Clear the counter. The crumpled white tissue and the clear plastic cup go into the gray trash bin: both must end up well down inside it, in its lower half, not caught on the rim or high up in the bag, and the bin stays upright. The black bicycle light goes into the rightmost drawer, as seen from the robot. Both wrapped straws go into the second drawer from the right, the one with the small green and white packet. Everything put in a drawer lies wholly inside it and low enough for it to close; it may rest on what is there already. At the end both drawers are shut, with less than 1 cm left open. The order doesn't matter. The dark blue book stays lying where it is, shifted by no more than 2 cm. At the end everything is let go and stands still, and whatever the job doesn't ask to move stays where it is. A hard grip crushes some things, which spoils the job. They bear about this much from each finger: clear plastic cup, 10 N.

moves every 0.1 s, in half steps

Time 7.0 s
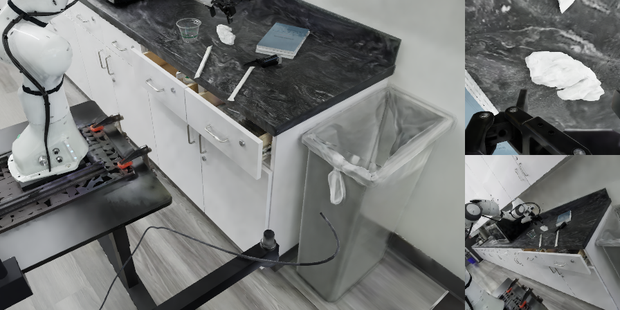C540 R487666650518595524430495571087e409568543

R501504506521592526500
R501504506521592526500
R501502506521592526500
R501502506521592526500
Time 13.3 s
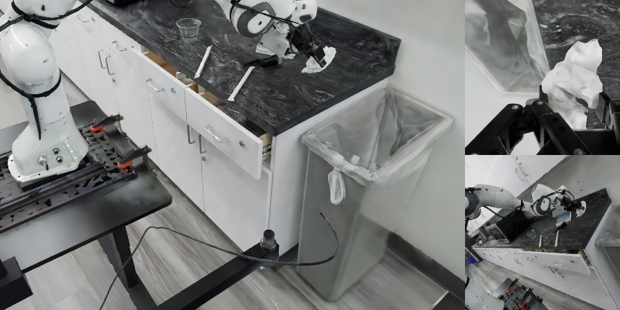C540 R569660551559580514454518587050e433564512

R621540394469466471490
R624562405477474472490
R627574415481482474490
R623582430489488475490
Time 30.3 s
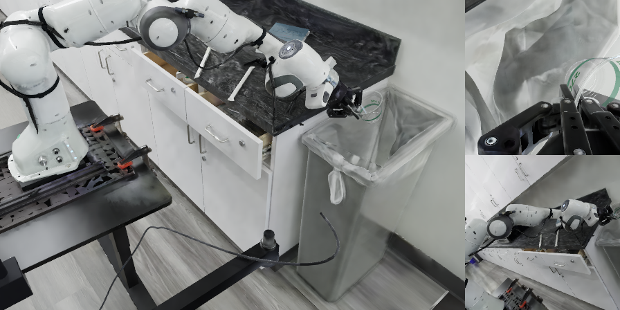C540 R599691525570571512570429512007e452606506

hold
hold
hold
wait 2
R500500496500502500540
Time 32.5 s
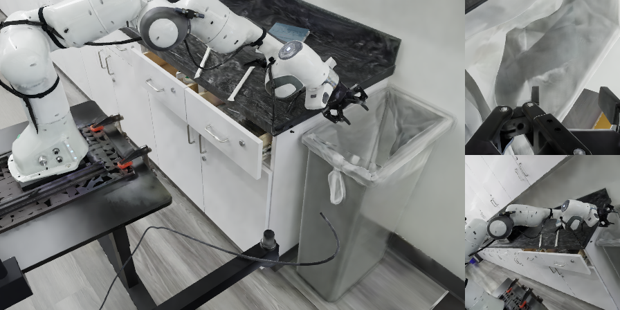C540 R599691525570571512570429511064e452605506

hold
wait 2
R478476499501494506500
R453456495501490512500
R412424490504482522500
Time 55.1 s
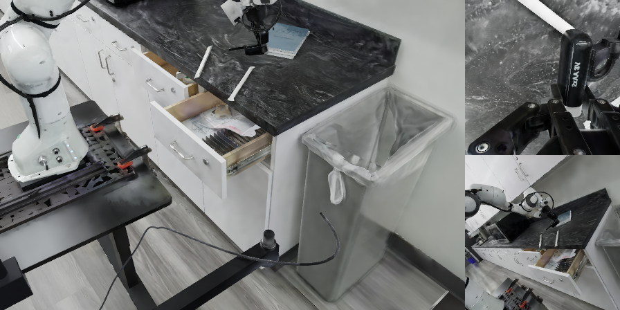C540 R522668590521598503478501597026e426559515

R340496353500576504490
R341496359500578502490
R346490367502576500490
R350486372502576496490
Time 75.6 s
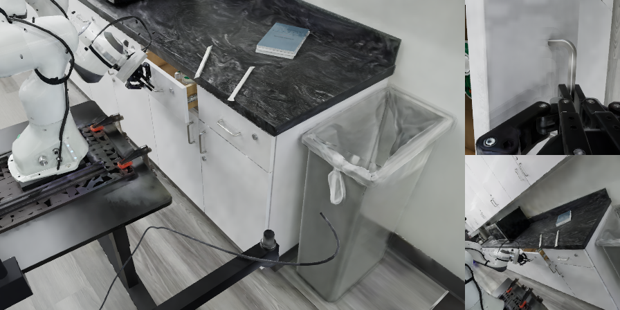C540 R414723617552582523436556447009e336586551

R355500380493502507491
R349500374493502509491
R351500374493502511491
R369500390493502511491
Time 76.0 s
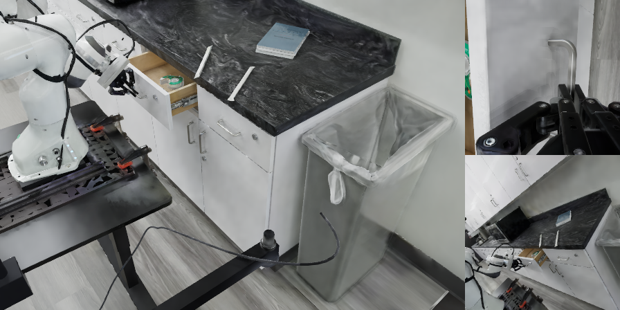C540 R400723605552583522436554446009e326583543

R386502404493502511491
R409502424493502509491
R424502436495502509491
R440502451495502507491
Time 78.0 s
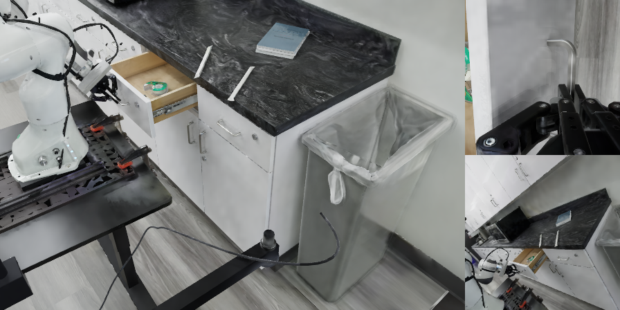C540 R386723594549585519433551445009e320577535

R493500493
R495500494
R496500496
R498500496
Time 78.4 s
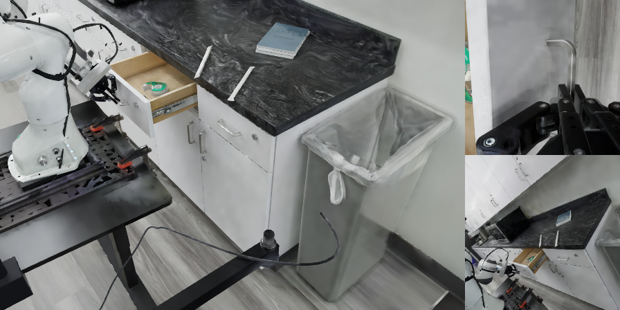C540 R386723594548585519433550445009e320577534

hold
hold
R498500498500500500517
R500500498500500500517
R500500498500500500517
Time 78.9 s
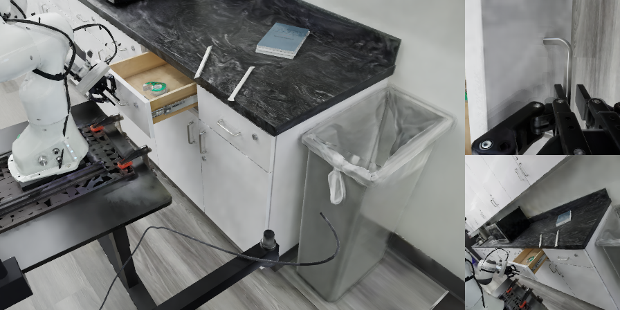C540 R384723593548586519433550445022e320577534

R506498499500500500508
R502470498
R489444491
R474404487489506511500
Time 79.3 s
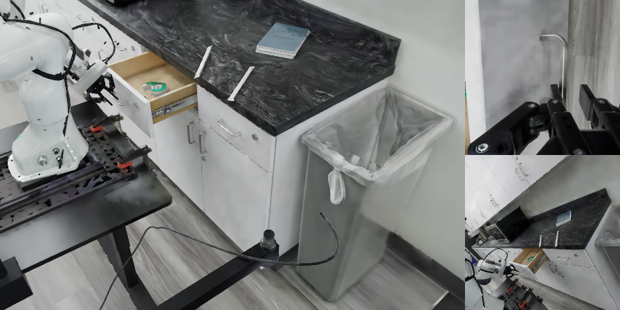C540 R382721593547586519433549445026e322573532

R462374482479510525500
R466370486465514542500
R481390494471510542500
R497394506466514552500
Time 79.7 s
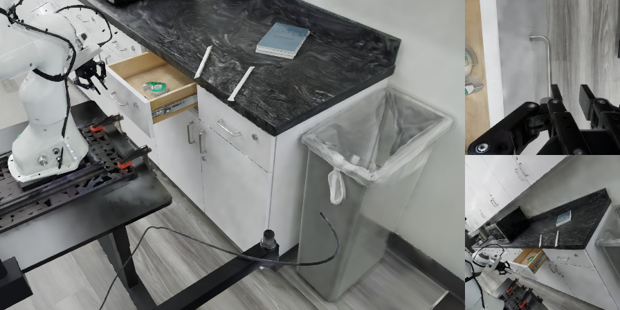C540 R375707590535593502423531444026e339553527

R520394516462520557500
R528394519455524562500
R573400540469530548500
R617412551484536532500
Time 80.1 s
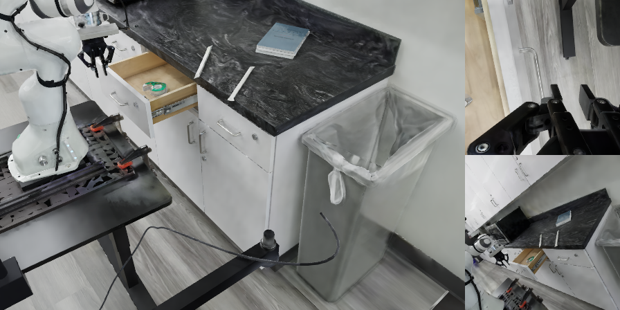C540 R380690590506598480412496453026e364541522

R653442551499540512518
R666464543506540501518
R676474540511540495517
R679474538513540492505
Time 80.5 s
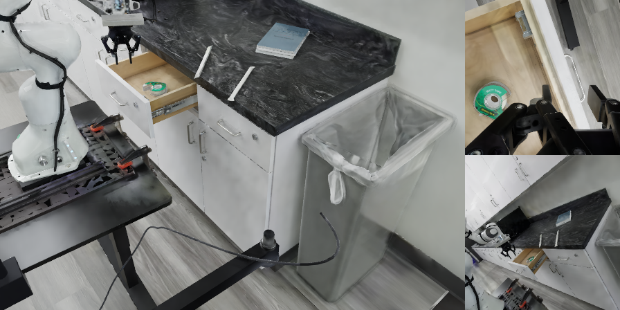C540 R401682595499598483404494472044e373539521

R686472541515542492500
R690472545515542490500
R697472546517542490500
R699476546515542490500
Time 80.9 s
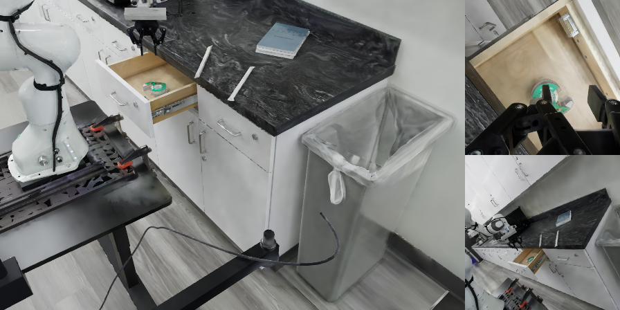C540 R425675599497600492400496492044e379540521

R703490547513542490500
R707504547511538493500
R698530544507530493500
R690552541503522494500
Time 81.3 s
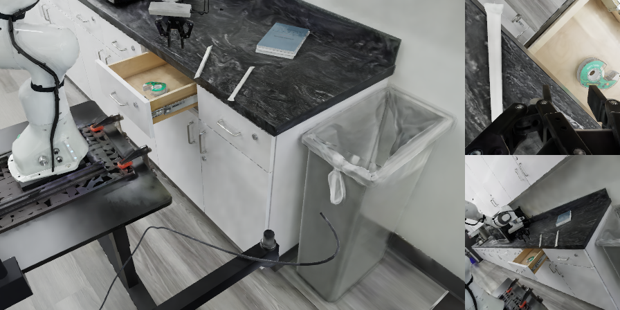C540 R449671603498600501401497511044e386543525

R657566534497512494500
R626572532495506494500
R592566528496502496500
R571554524
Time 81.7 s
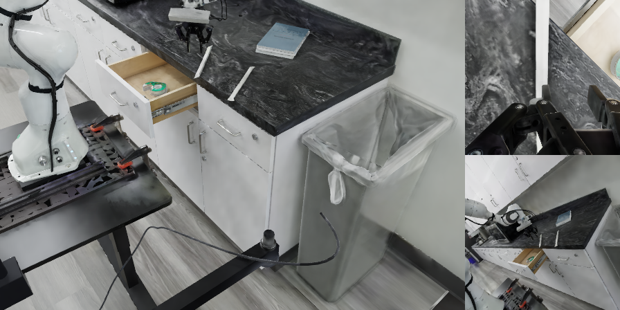C540 R464677606499600501401499515044e392550533

R554540516
R546528511
R539522506
R537520504
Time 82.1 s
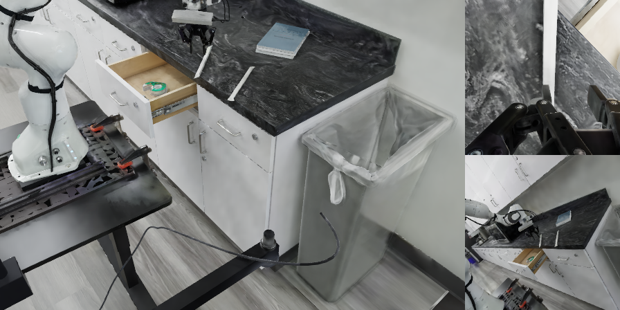C540 R465679608499600501401499515044e394552535

R534522502
R534522500
R532522500
R524518501
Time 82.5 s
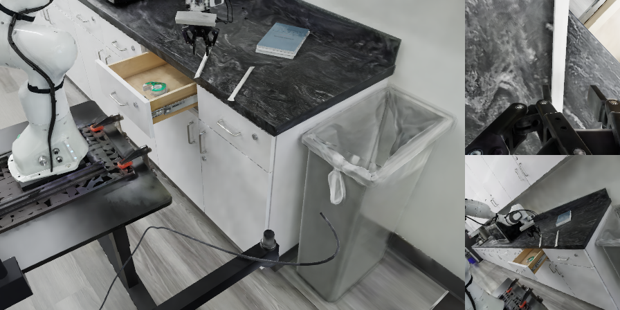C540 R469680607499600500401499515044e395554537

R513512505
R503504506
R496496504
R494492501
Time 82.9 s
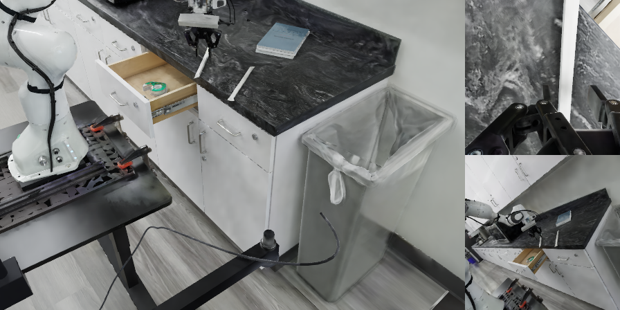C540 R470682608500600500401500515044e396556538

R496492496
R495494494
R495494494
R495494494
R495494494
R495494494
R495496494
R495496493
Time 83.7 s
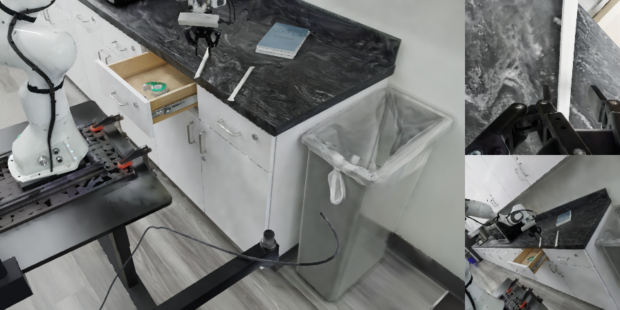C540 R470682609500600500401500515044e396556538

R497498492
R497500494
hold
hold
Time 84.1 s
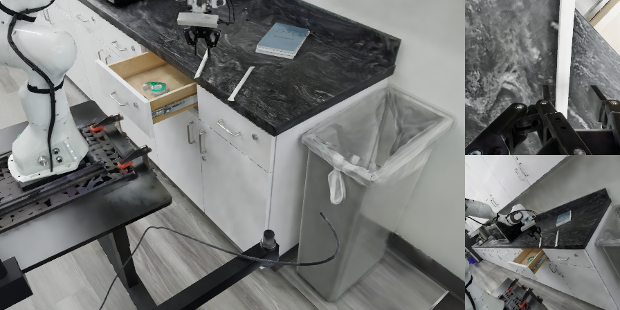C540 R470681608499600500401499515044e396555537

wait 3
R504506504
R504512504
R504514504
R506520503
R507526505
R509526507
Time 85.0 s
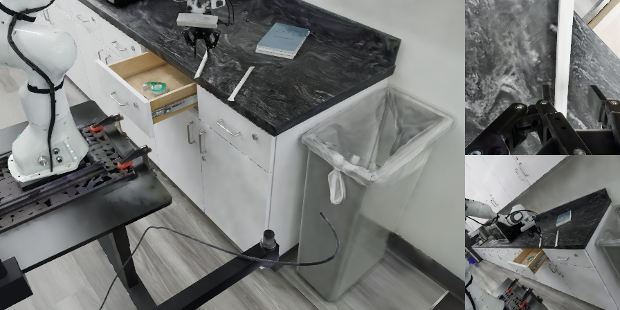C540 R469682607499600500401499515044e396555537

R509528509
R507530511
R507532511
R508534513
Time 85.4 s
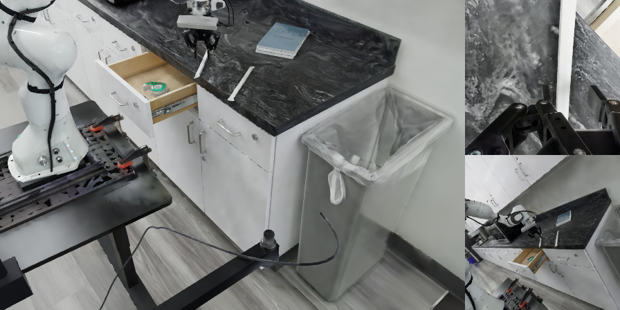C540 R469684607499600499401499515044e396556538

R508534513
R508534513
R508534513
R508534513
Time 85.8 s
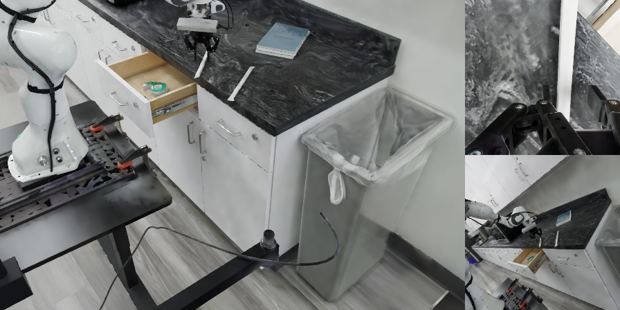C540 R469686607500600499401500515044e396557539

R508534513
R508534513
R510528513
R509524511
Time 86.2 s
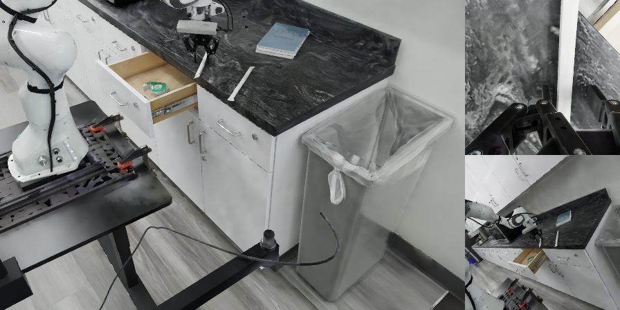C540 R469688607500600499401500515044e396558540

R510520513
R500500500500500500500
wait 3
R500496500
R500492500
R500492500500500500460
R500494500500500500460
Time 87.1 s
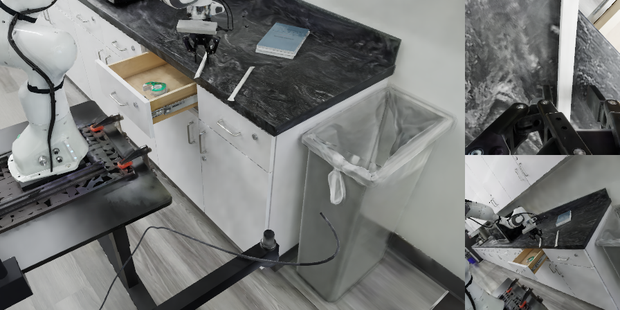C540 R469688607500600499401500515035e396557540

R500496498500500500460
R500498496498500500473
R500500496498500500487
hold
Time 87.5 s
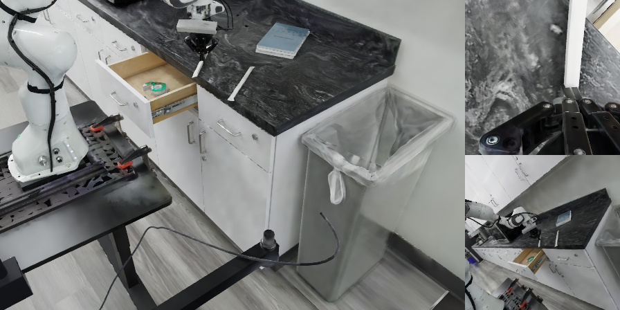C540 R469687607500600499401500516003e396557539

R500498496
hold
R492468497
R483436496498498500497
R439410499497482506497
R400392501493466511497
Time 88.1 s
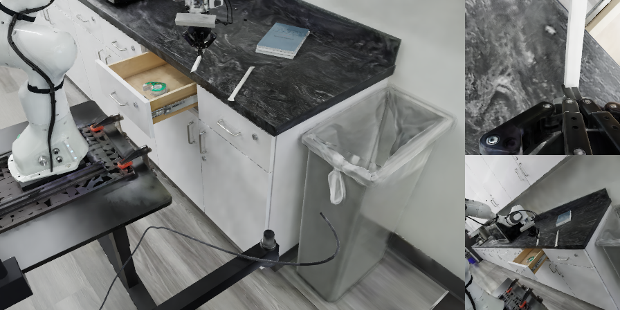C540 R466680607499600497401499512003e395553536

R352416507492446517497
R324446510492430521497
R312476512493422523497
R314494509493418525497
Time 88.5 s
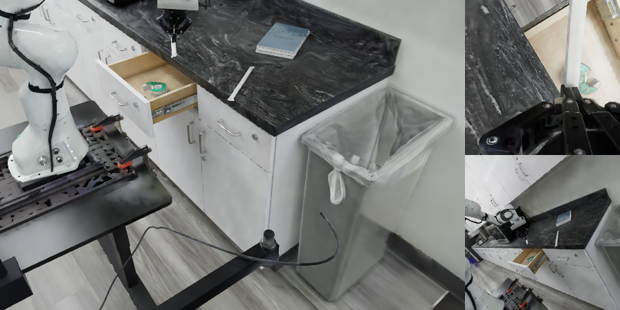C540 R440670609489599492403488481003e389546529

R324512510495418525497
R334522511497420527497
R370562509501434522497
R400596507500448520497
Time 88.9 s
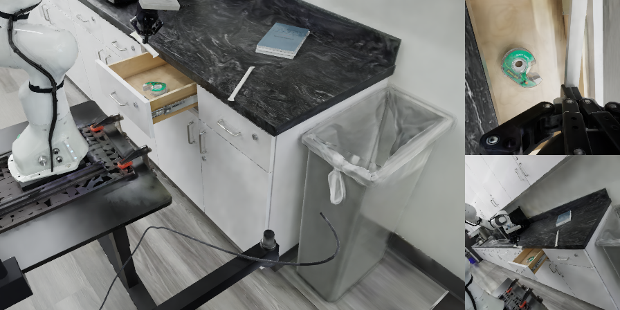C540 R414673610482597483418476448003e385545529

R444630506502468514497
R477656513503484510497
R496664517505494507497
R500660516505498507497
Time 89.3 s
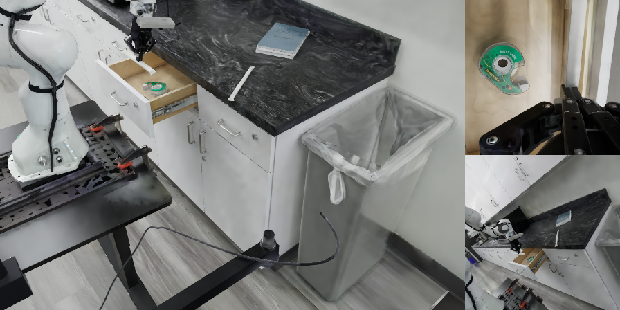C540 R409692608482596480425473440003e386551536

R496640515505500507497
R492620515507500507497
R486604518507500507497
R486594516507500507497
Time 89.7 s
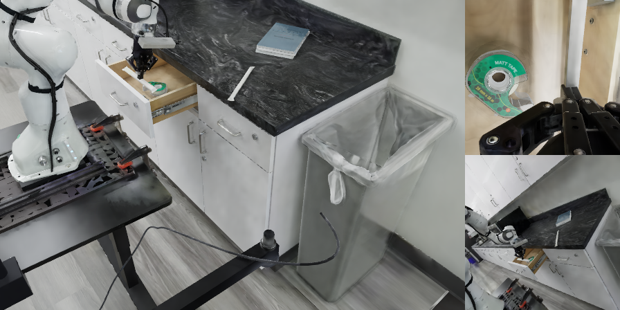C540 R407708606481596479425473440003e388559544

R486590516507502507497
R485590514507502507497
R490578515507502505497e508554537
R492568515507502505497e506548534
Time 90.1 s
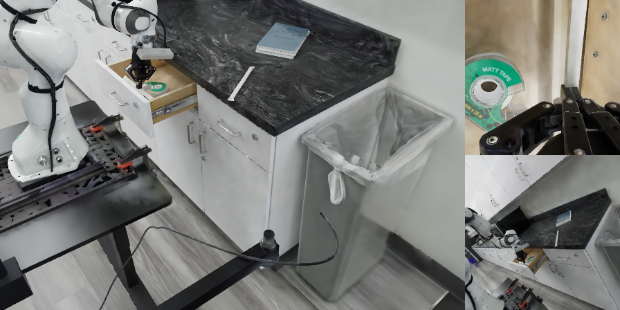C540 R405718605481596480425472440003e389564547

R496550519507500505497
R499536522507500505497
R499526524507500505497
R499522524507502505497
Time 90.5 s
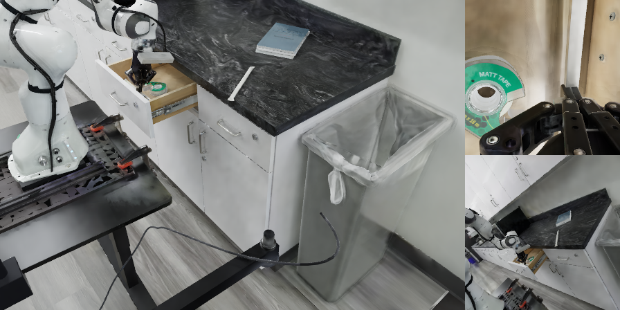C540 R405720605481596480425472439003e389566549

R499522522504502504497
R498522520504500504497
R500522518
R501518512
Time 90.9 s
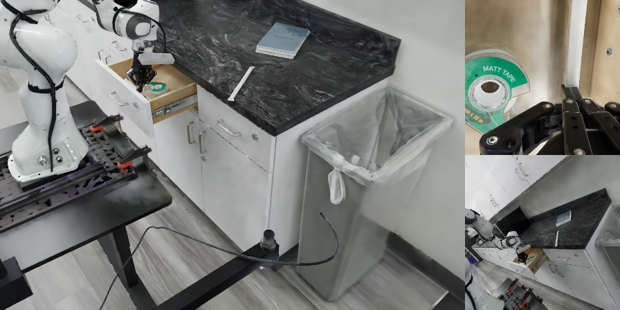C540 R404722607479596482426472439003e389567550

R501512508
R500504502
hold
R500492498
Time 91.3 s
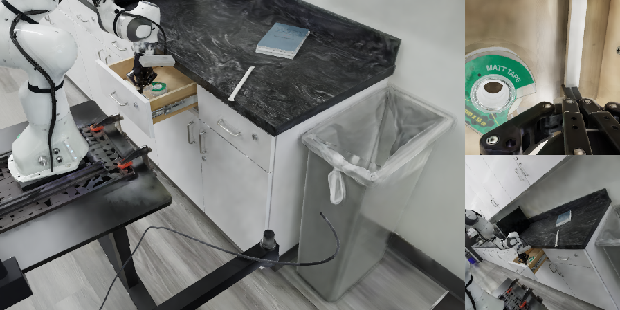C540 R404724608479596482426472439003e390569551

R500492498
R502492496
R502492496
R502492496
R502492496
R502494496
R500494496
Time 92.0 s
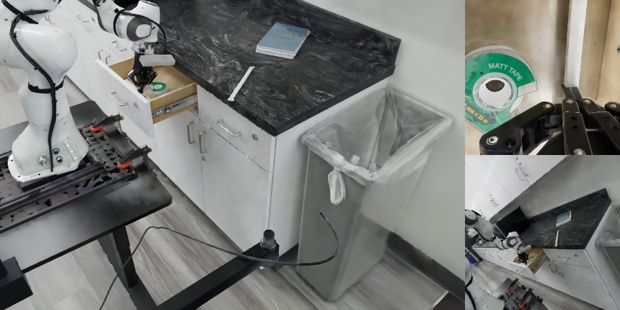C540 R405723608479596482426473439003e389569551

R499496494
R497496494
R497498492
R497498494
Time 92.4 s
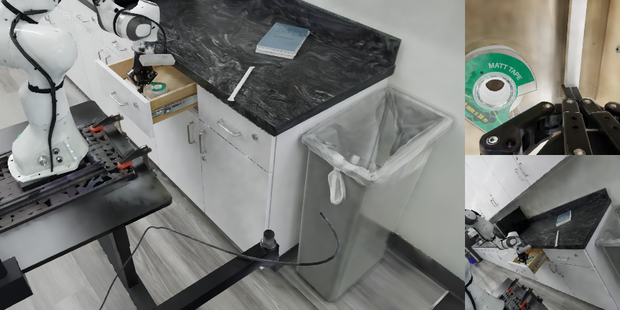C540 R405723608479596482426473439003e389568551

R499498494
R500500498
hold
hold
hold
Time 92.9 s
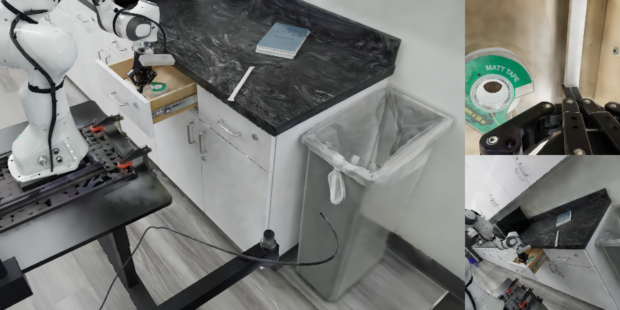C540 R405723607479596482426472439003e389568550

R500500500500502500523
R500500500500502500523
R500500500500502500522
R500500500500500500511
